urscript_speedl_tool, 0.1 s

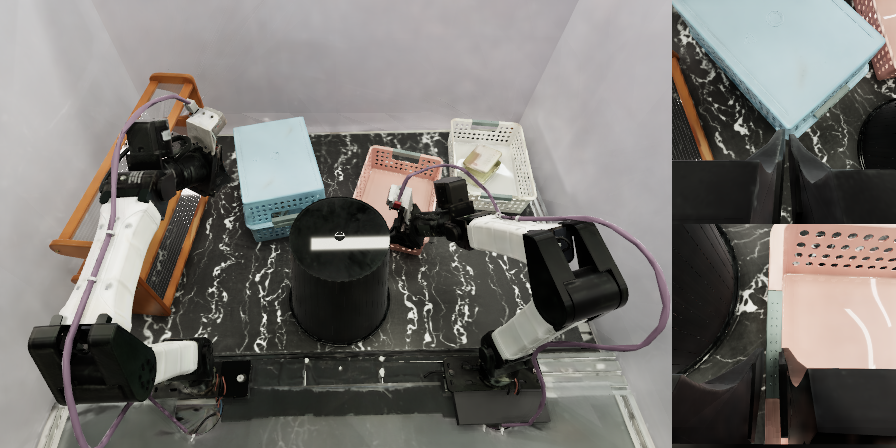R 124 784 511, -81 51 29, 29 -8 95, 12. L -231 590 533, 41 51 75, 88 -1 -48, 0. Camera 864, -1 82 57, 100 1 0

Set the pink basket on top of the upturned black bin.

speedl(in_tool([0.230, 0.021, -0.149, 0.01, -0.04, 0.06]), a=5) # right
rq_move(255) # right
speedl(in_tool([0.000, 0.000, 0.000, 0.00, 0.00, 0.00]), a=5) # left
rq_move(255) # left
